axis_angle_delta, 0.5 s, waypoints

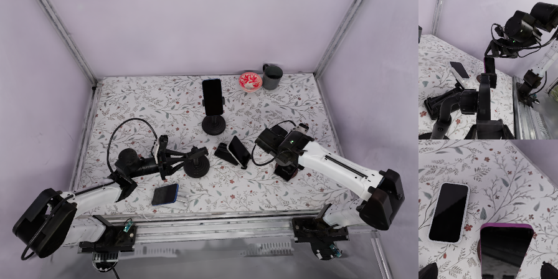R 257 -292 161, 46 -44 -77, -62 -78 7, 94. L 221 98 201, 19 -98 -3, -89 -19 41, 24. Camera -107 32 971, 46 -3 -89, -4 -100 1

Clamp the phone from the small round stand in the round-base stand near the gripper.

right position: -2.3 -1.0 -0.5; rotation: -0.28 -0.96 0.02 7.7; gripper: 9.4
left position: 0.1 0.0 0.0; rotation: 0.47 0.07 0.88 0.2; gripper: 0.0
